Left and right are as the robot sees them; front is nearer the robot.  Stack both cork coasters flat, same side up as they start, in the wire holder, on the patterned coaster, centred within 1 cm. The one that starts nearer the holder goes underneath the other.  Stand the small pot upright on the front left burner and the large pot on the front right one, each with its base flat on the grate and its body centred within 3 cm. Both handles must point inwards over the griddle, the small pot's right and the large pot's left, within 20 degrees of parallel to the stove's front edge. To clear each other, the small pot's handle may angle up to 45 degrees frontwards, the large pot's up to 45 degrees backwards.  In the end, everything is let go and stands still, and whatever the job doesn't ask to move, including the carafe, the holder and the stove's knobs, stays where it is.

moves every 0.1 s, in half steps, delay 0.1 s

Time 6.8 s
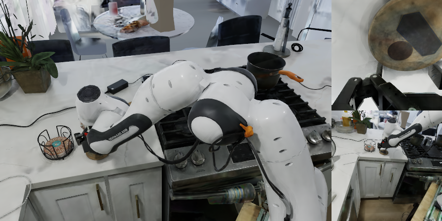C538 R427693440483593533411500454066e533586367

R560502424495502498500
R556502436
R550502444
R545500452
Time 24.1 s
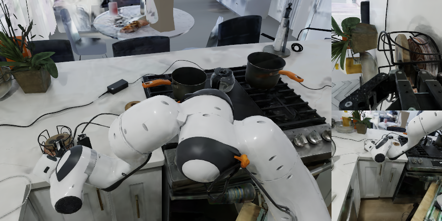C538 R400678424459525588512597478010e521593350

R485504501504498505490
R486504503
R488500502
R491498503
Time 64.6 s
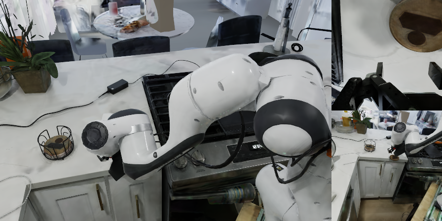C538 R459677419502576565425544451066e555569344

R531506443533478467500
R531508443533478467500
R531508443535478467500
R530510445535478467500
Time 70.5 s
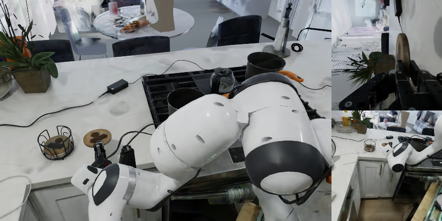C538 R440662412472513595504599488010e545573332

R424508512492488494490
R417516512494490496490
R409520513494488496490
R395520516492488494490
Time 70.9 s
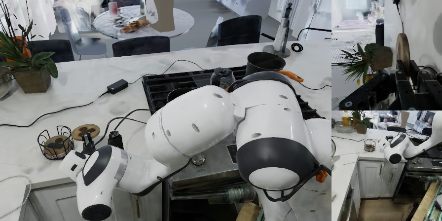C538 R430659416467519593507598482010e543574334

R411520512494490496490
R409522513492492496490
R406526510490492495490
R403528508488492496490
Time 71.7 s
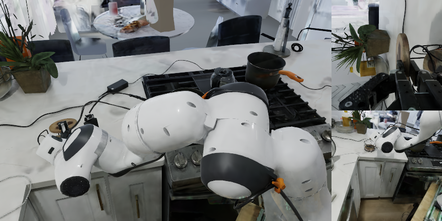C538 R409657424460526588512597477010e531582336

R444534492492496496490
R452534489493496498490
R456534488493496498490
R459534487493496498490
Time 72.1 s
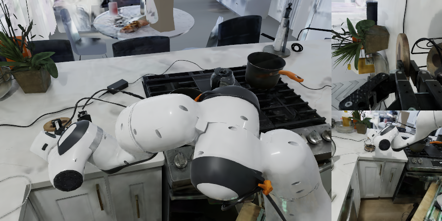C538 R403657425458527587513596476010e528585337

R459534487493496498490
R461534486493496498490
R467536484493498498490
R473536482495498498490
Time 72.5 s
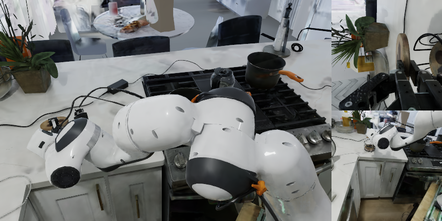C538 R401657426457528586513596475010e526586338

R476538481495498498490
R480538479495498498490
R480538479493498498490
R482536479493498498490
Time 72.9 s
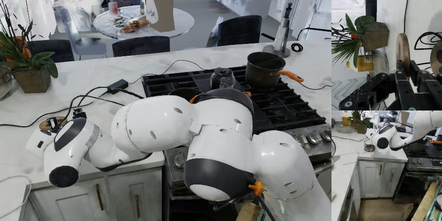C538 R400657426457529586514596475010e526587338

R483530483
R488520489
R494510496
hold
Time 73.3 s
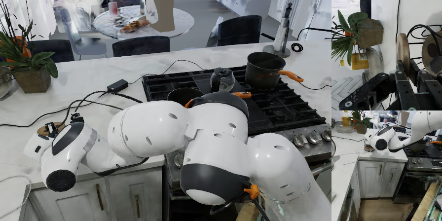C538 R397661424457531585515595473010e524589337

R501496502
R503494501
R503496501
R504498501
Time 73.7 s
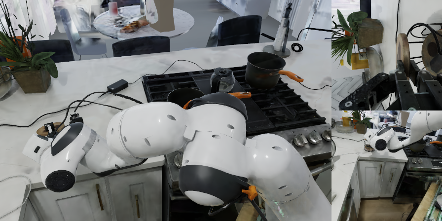C538 R397662424457531585515595473010e523590337

R504498499
R504498499
R504498499
R504498499
R504498499
R504498499
R504498499
R504498499
R504500499
R504502499
R504502499
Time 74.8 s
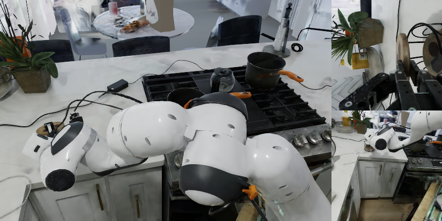C538 R397661424457531585515595473010e523590338

R504502499
R504508499
R504514499503500501490
R502526499
R499536498
R495544498506500506490
R492550496509500507490
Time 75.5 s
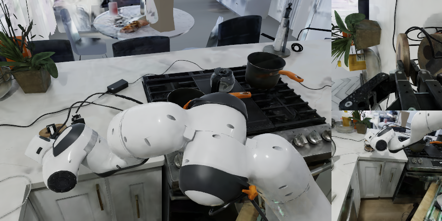C538 R398664424457532585516595472010e523590337

R490540497509500507490
R489534500512500509490
R490524501513500508490
R491518503514500510490
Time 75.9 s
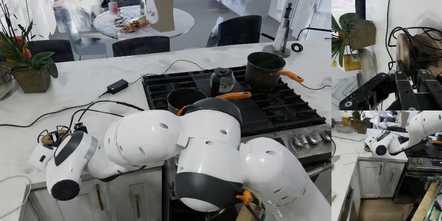C538 R399671423457532585516595472010e521593336

R491516503514502510490
R491510503514502510490
R491510503514502510490
R491508503514500510490
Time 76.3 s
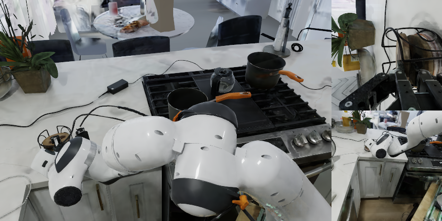C538 R399675423457530585515595474010e519594335

R491510503514500510490
R491508503512500509490
R491506503511500507490
R491506503509500507490
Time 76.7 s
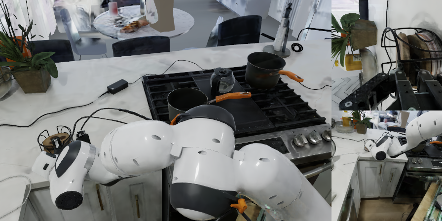C538 R399676423457527586513596476010e518596334

R491504503508500506490
R491504503508500506490
R491504503508500506490
R491504503506500506490
R490502501506500504490
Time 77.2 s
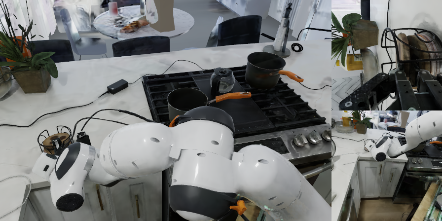C538 R399676423457525587512597478010e518596334

R490500501
R492498501
R494498500
R497496499
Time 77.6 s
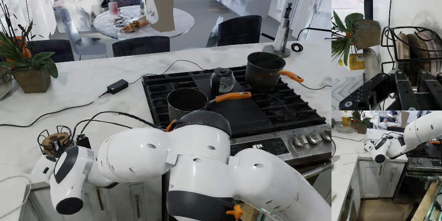C538 R398677424456522587511598481010e517598333

hold
hold
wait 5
R502498499498500501514
R502498499498500501509
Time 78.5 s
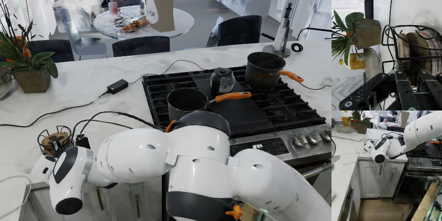C538 R397677423456522587511598481010e517598333

R502498499498500501508
hold
R506500494
R510502486
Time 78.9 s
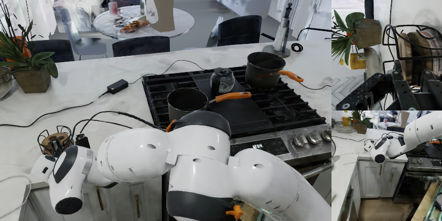C538 R397676423456522587510598481018e517598333

R516502473
R524504460
R537484449497500499500
R546464444495502498500
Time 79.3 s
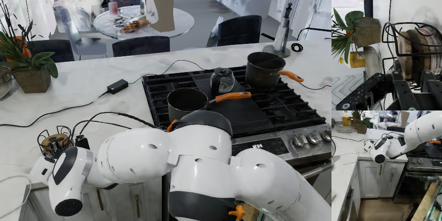C538 R397676421455523587511597480018e518597332

R558422454487502492500
R570392469478502486500
R583370488467504480500
R588364497460502476500
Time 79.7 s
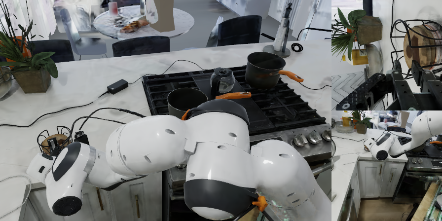C538 R401665415456527585512596475018e526588332

R580388497460500476500
R568416495465498478500
R549464489476496485500
R531500485485496488500
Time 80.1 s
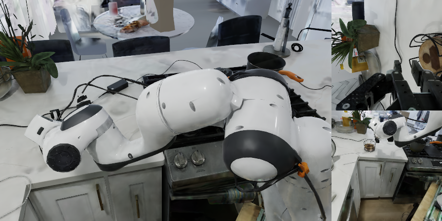C538 R410644416460544580518590460018e541575339

R518522485490498491500
R512530487493498492500
R507526491494500494500
R507520495495500493500
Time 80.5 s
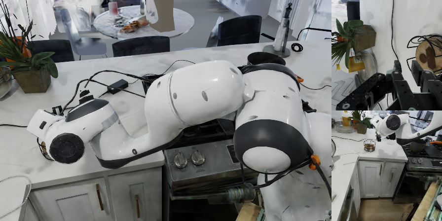C538 R412644415460547578521588457018e545573341

R506514498496500495500
R502506499
hold
hold
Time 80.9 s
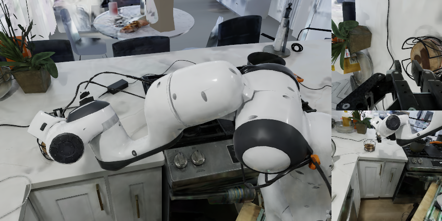C538 R413646414461550577523587456018e545573341

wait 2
R503498509e501500502
R516494535498508501500e501500508
R535490577496518501500e502500516
R562482622494528500500e503500527
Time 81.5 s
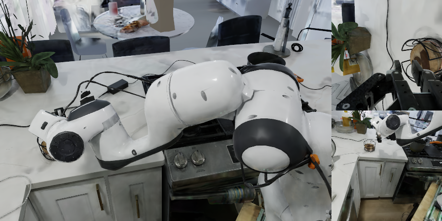C538 R414646417463551578522586454018e545573342

R590474666494540500500e504500535
R621466699492550501500e506500542
R654464722489560500500e509500550
R689464730485566499500e513500555
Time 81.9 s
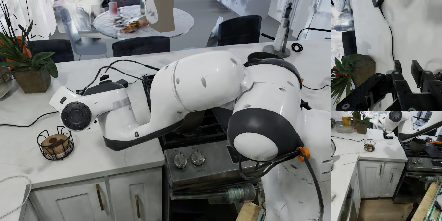C538 R429644442478555580512583446018e547573347

R638472659489548500500e509502539
R661474656487552500500e512502540
R695480658482560502500e516502545
R751480679474572505500e524502555
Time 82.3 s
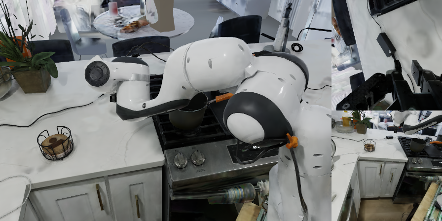C538 R456640472501562578494578438018e550572355

R693482634482552504500e517502543
R716480628479554507500e524502545
R741486608474560511500e531502546
R787488605467568516500e540502554
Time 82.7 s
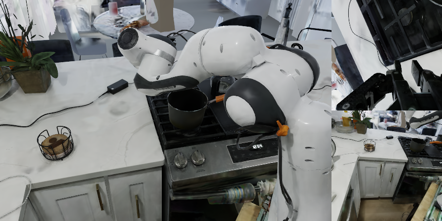C538 R491638495520572567471569434018e554572362

R715486575477550512500e531504540
R724484559476550517500e537502540
R729488536474552522500e543502538
R760488528470556530500e553504541
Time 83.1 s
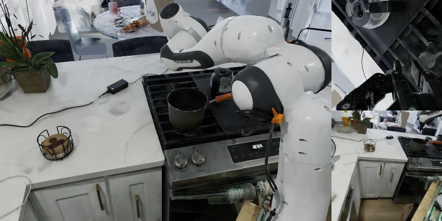C538 R531637509529582549446556437018e562572368

R780480518470556536500e561502540
R772476502473552539500e565502534
R748472487479548541500e565502528
R714470476485542541500e560502521
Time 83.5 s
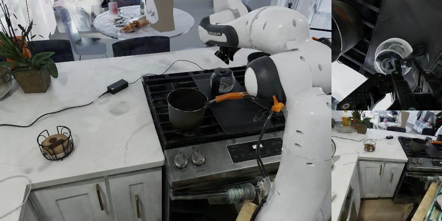C538 R575634512522593529421535449018e572571373

R684468469489536540500e557504516
R660468467492530537500e551504514
R637470467495524534500e546504511
R612472469498520530500e539504510
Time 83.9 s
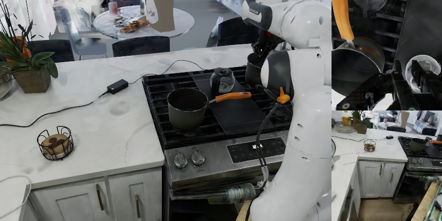C538 R607628508506597523408514464018e581571374

R588476473498516524500e532504508
R562482478498512518500e524504508
R535490486496508512500e514504510
R512498492494506508500e506506511
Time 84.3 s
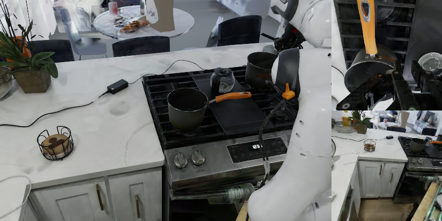C538 R623624504496597526404503472018e587571374

R497504497493504505500
R493508498494502502500
R493510498494502500500
R495510498494502500500
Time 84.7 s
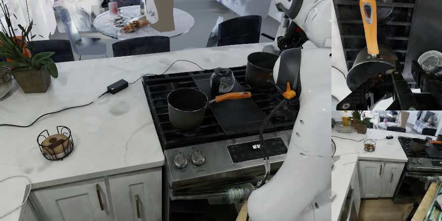C538 R624623504494596526404501472018e587571374

R497510497494502500500
R499510498494504500500
R501508502
R503504503
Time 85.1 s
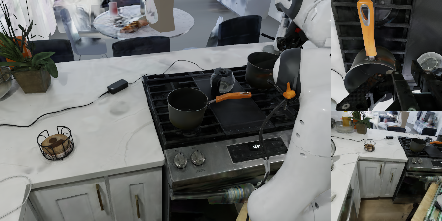C538 R623623503493597524404500472018e587571374

R504502505
R503500503
R504500501
R504498499
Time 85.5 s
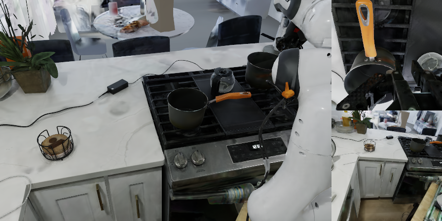C538 R623624504493597523404500473018e587572375

R506498498
R503500497
hold
hold
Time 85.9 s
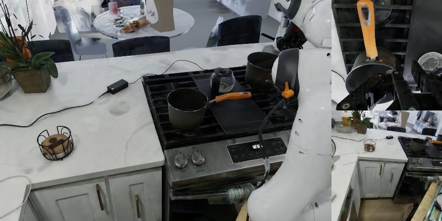C538 R624624504493597524403500474018e587572375

hold
R506512504507498502540
R512524511516498503540
R526546525530498508540
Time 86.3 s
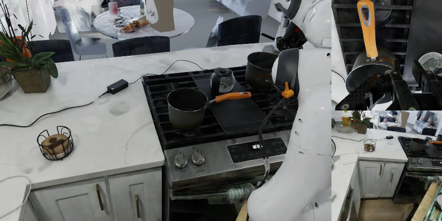C538 R624624504494597524403500474025e588572375

R531566534544496512537
R537578532552496516529
R540580524557496516521
R538578518558496516512
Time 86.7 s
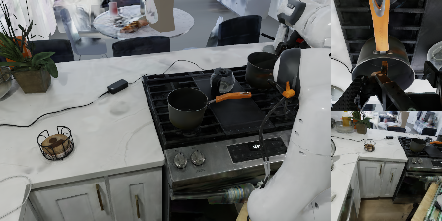C538 R630633512489590541403500474058e588571375

R536570513556498514500
R525548504541498509500
R518544504531500504500
R513538508526500501500
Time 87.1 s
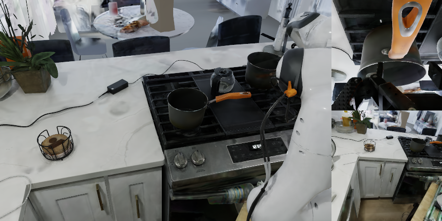C538 R635644515481577561404498473066e590572375

R512536509523500500500
R511538507516502498500
R511536502509502497500
R509530501507502495500
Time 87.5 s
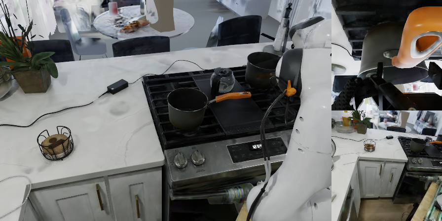C538 R635649517479571567404498472066e590572376

R508526499505502496500
R508520499505502496500
R510520499505502496500
R510520499507502495500
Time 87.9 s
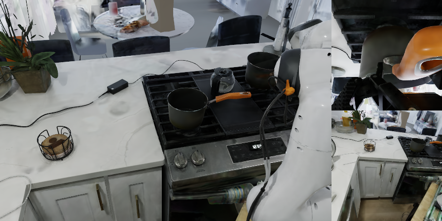C538 R635652518479571567404498472066e590573378

R510520499507502495500
R512516498505502496500
R511512496505502496500
R511506496505502496500
